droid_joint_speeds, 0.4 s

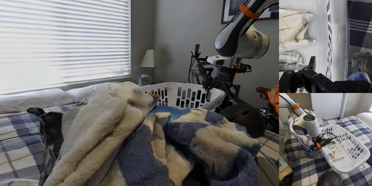R joints -37 12 -12 -133 17 154 -132, 363 -425 234, 17 -6 -98, -92 35 -18, 89. Camera 454 444 484, 30 -92 -25, -95 -31 1

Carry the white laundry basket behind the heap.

[0.00, 0.01, 0.00, 0.00, 0.01, 0.01, 0.00, 0.00]
